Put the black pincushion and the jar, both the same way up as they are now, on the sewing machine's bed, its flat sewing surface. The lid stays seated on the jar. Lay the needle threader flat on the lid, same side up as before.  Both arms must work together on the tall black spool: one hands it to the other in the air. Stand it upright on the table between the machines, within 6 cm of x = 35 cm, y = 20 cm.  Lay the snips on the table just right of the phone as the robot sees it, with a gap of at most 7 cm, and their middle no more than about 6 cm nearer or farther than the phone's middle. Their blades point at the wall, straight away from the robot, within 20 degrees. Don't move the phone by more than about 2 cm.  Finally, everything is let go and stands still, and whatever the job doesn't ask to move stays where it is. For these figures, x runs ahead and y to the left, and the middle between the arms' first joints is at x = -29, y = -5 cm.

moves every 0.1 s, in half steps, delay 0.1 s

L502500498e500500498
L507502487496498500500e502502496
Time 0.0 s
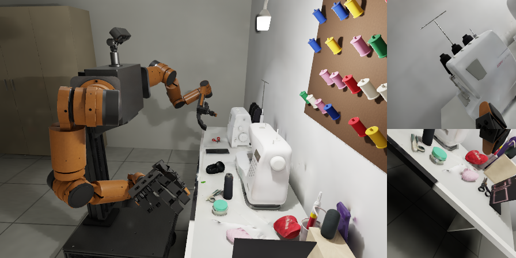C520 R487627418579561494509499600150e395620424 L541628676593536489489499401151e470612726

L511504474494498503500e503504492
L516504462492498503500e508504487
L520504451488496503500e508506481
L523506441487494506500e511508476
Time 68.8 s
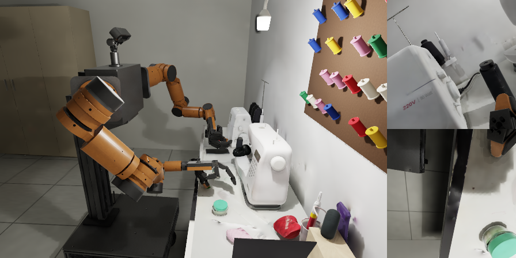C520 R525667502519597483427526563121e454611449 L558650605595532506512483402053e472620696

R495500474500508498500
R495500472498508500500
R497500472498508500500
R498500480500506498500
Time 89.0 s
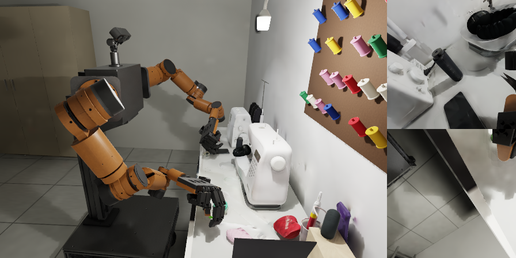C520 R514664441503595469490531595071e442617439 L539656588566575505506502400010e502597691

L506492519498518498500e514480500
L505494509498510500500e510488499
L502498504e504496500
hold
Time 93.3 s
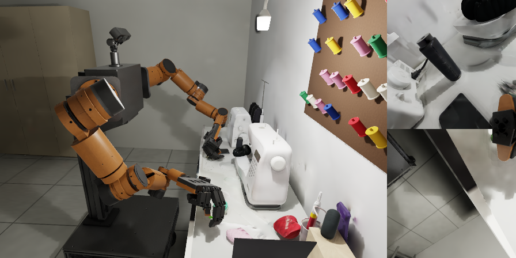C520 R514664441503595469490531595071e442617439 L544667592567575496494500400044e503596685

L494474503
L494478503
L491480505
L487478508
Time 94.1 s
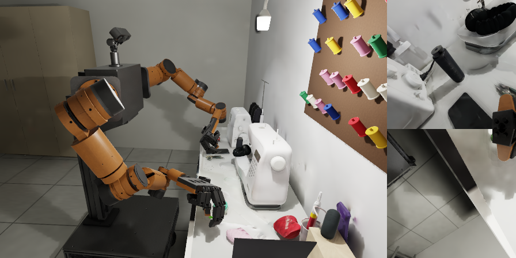C520 R514664441503595469490531595071e442617439 L540658594567574496494500400044e504595693

hold
hold
L499496506e499500508
L496488521498498500500e495502529
L490480537498496500500e490502554
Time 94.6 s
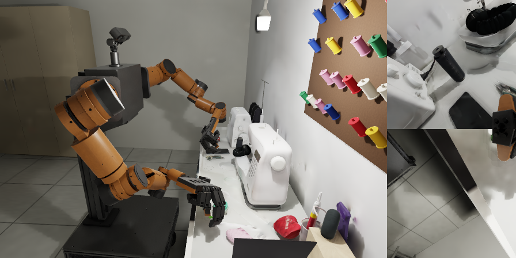C520 R514664441503595469490531595071e442617439 L540657595567574496494500400044e504595695

L482472553498496498500e484500570
L471466562e480494583
L458464566e480486585
L447466561e479482579
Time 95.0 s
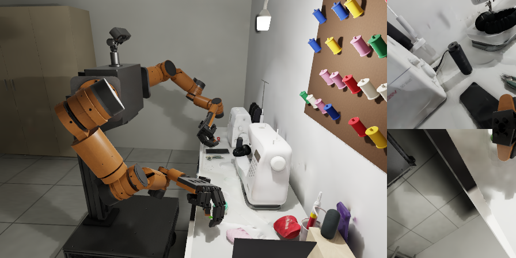C520 R514664441503595469490531595071e442617439 L535651606567574496496498400044e500594709

L446472551502504500500e482480565
L450478540504506502500e488480548
L469488524e493486529
L489496509e497494510
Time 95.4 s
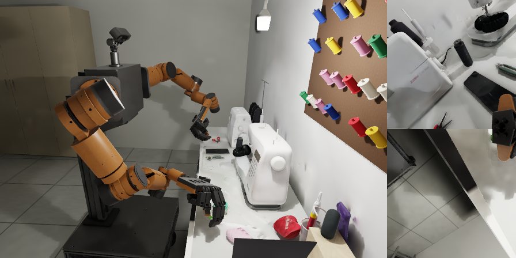C520 R514664441503595469490531595071e442617439 L524645616567574496494500400044e497590722

hold
hold
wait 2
R505500507500492500500
R508500513500486500500
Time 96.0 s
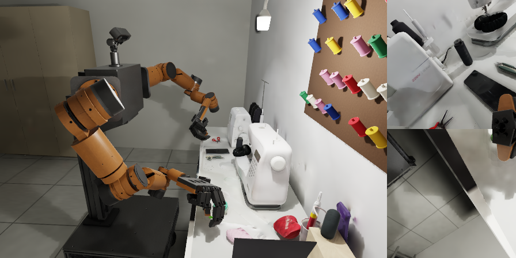C520 R514664442503595469489531594071e442617439 L523644617567574496494500400044e497590723

R506500513500486500500
R505500509500490500500
R505500507500492500500
R505500509500492500500
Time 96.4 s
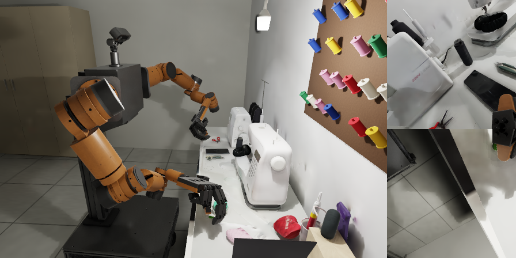C520 R516664444506595470481531593071e442618436 L523644617567574496494500400044e497590723

R503502510500490500500
R503500508500490500500e487504490
R503500508500492500500e485506494
R503502506
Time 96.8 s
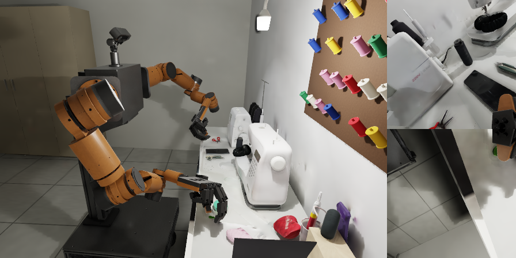C520 R517664447509595470474531591071e440618433 L523644617567574496494500400044e497590723

R503502506500496500500
R503500506500494500500
R502500504500494500500
R502500504
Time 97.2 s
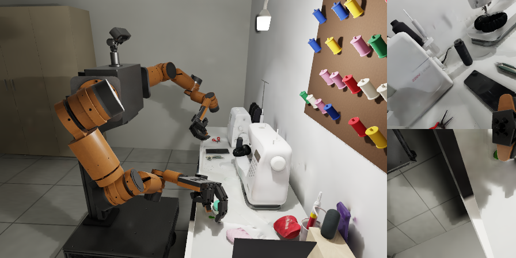C520 R517664448510595471471531590071e440618432 L523644617567574496494500400044e497590723

R500500502500498500500
R500500504500496500500
R502500504
R502500504500496500500
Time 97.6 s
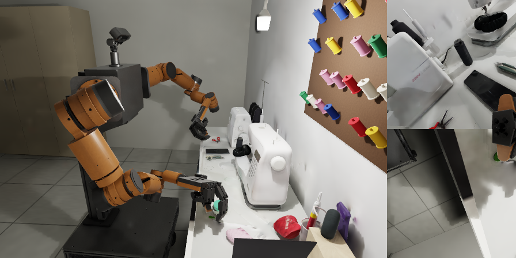C520 R518664449510595471468531590071e440618431 L523644617567574496494500400044e497590723

R502500504
R502502502500496500500
R502500504500496500500e489504495
R500500504498496502500e487504495
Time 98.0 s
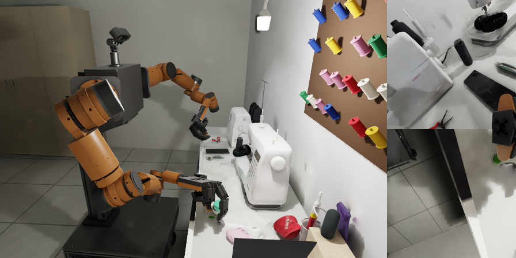C520 R519664449512595471466531589071e440618430 L523644617567574496494500400044e497590723

R500502504500496502500
R502500504
R500500502500498500500
hold
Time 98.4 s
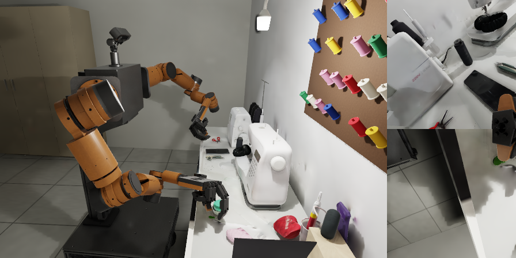C520 R519664450511595472463531588071e438618429 L523644617567574496494500400044e497590723

hold
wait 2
R505508493500492500500
R510516485500486500500
R508516481498488500500
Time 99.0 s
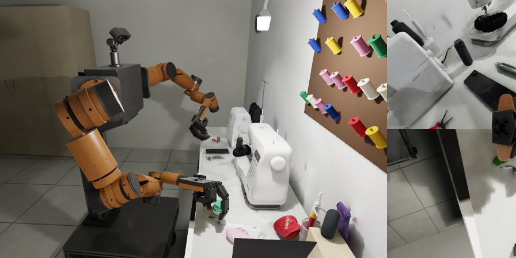C520 R520665450513595472459530586071e438618427 L523644617567574496494500400044e497590723

R506516483498490500500
R508518485500490500500
R507514489500494500500
R503508494
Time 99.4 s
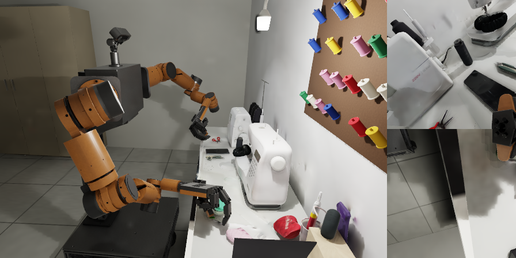C520 R521669447515595473453531583071e437617421 L523644617567574496494500400044e497590723

R502508498
R502510500
R491506491500506500500
R482500482500512500500
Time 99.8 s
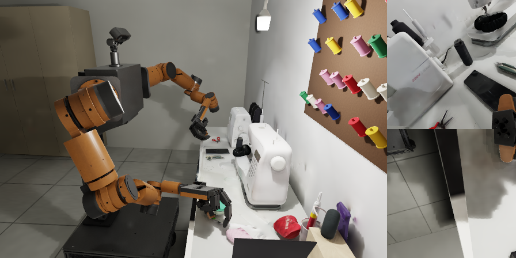C520 R522670446515595473453531583070e437617421 L523644617567574496494500400044e497590723

R482500482500514500500
R482502482500516500500
R481502480500516500500
R483500480500516500500
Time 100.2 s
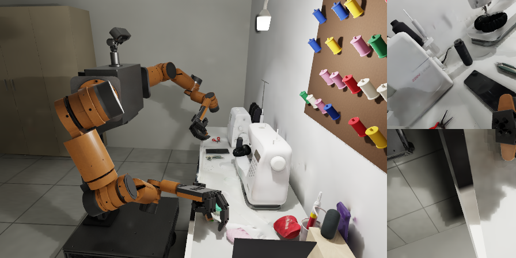C520 R518670441512595471463531588070e436618424 L523644617567574496494500400044e497590723

R483500480500516500500
R488502485500510502500
R490502485500510502500
R487500477500514500500
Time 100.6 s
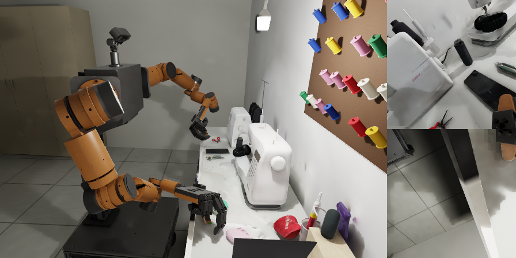C520 R515671438509595470472531591070e435619426 L523644617567574496494500400044e497590723

R487500477500516500500
R488500481500514500500
R492500487500510500500
R492502487500508500500
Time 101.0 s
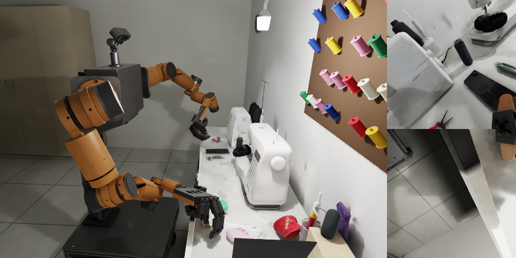C520 R512670433506595470481531593070e434620429 L523644617567574496494500400044e497590723

R492500487500510500500
R492500487500510500500
R495500491500506500500
R498500496
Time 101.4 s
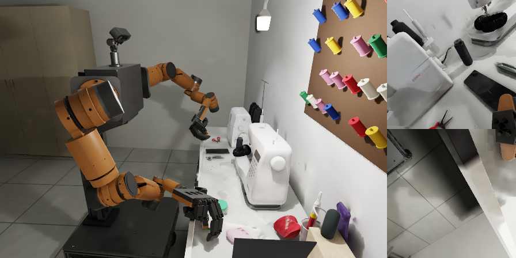C520 R511670430504595469488531594070e435620430 L523644617567574496494500400044e497590723

hold
R500490504500502500500
R501480510500506500500
R503478512e500502516
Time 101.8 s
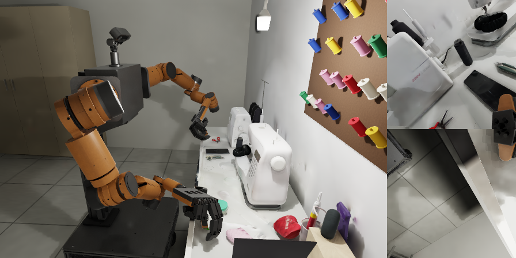C520 R510669431503595469489531594071e435620431 L523644617567574496494500400044e497590723

R504478516500506500500e501502522
R502482516500510500500
R503488512502506500500
R502496504
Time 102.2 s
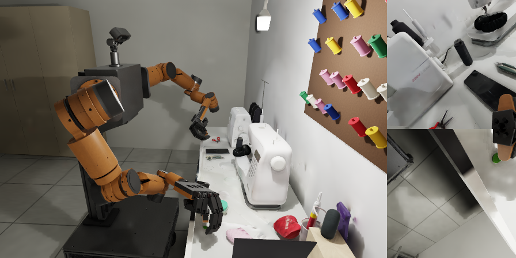C520 R511665434501595469494531595071e436620435 L523644617567574496494500400044e497590723

hold
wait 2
R502506502500496500500
R504510503500494500500
R504510502500492500500
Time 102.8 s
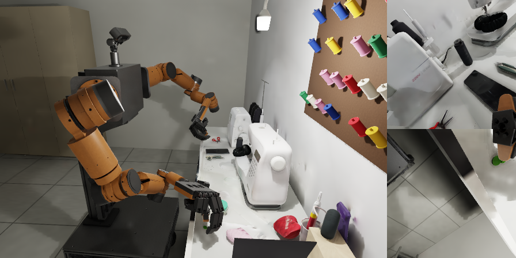C520 R512665434502595469493531595071e436620435 L523644617567574496494500400044e497590723

R504508502500492500500
R504508502498494500500
R504506502
R502506500500496500500
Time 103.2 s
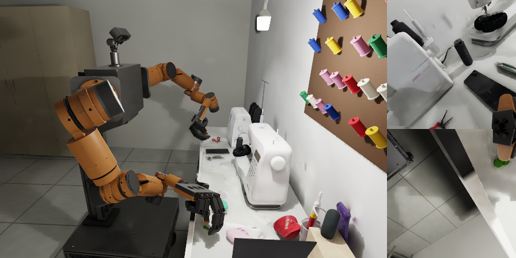C520 R513667434504595469488531594071e435620434 L523644617567574496494500400044e497590723

R502506502
R502506500500496500500
R502504502
R502504500500496500500
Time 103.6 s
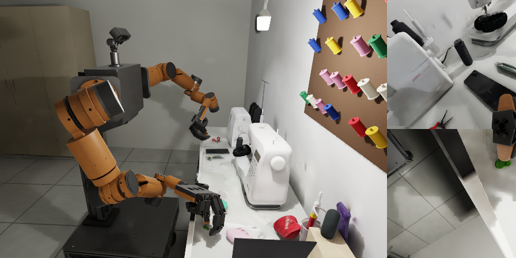C520 R513668435505595469486531594071e435620433 L523644617567574496494500400044e497590723

R502504500
R502504500
R500504502
R500504502
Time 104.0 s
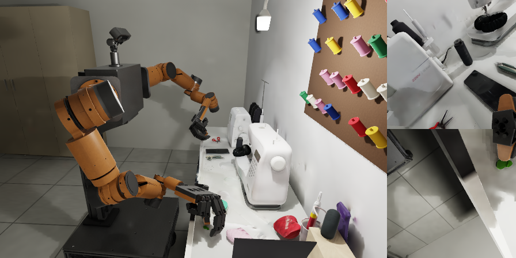C520 R514669435505595469484531594071e435620432 L523644617567574496494500400044e497590723

R500506500500498500500
R500506500
R500504500
R500504500
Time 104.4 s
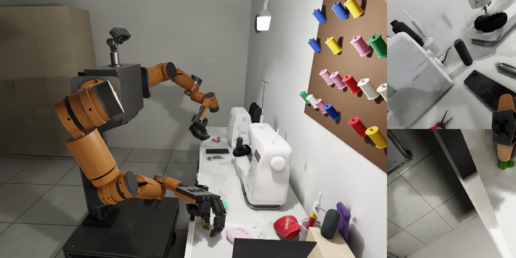C520 R514670435506595469484531594071e434620433 L523644617567574496494500400044e497590723

R500506500
R500506500
R498502498
hold
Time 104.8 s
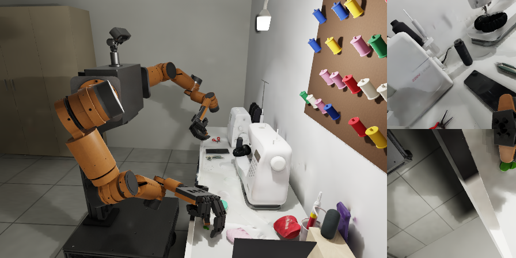C520 R514671435506595470483531594070e434620433 L523644617567574496494500400044e497590723

hold
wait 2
R499498492500502502500
R498496484500504502500
R495498476500508500500
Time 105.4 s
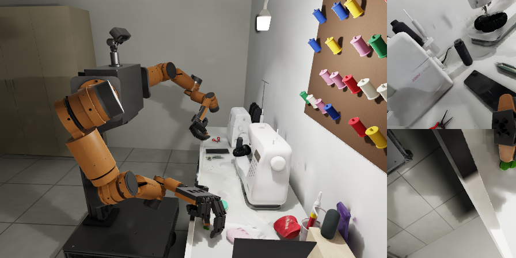C520 R514671434505595470484531594071e434620432 L523644617567574496494500400044e497590723

R495500472500512500500
R495500472500512500500
R495500474500512500500
R495500474500510500500
